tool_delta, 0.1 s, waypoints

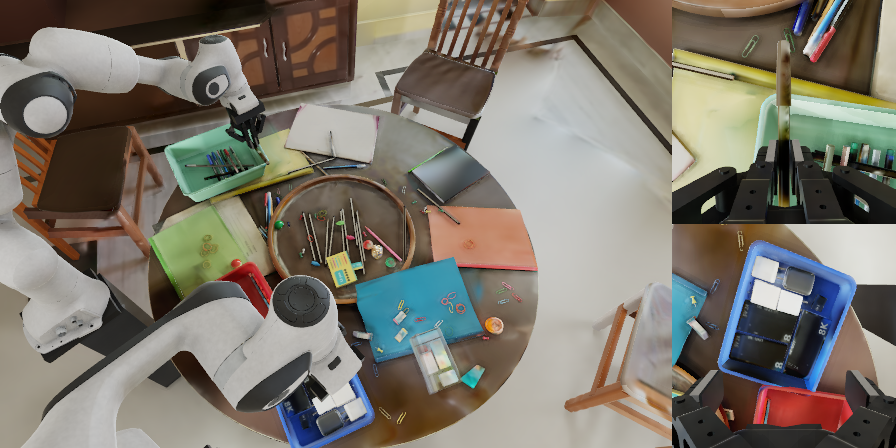R -42 805 180, 0 100 0, -73 0 -69, 85. L -256 976 880, 15 98 -15, -80 3 -59, 9. Camera 1122, 0 86 51, 100 0 0

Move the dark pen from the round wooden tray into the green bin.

L452579480493504515491
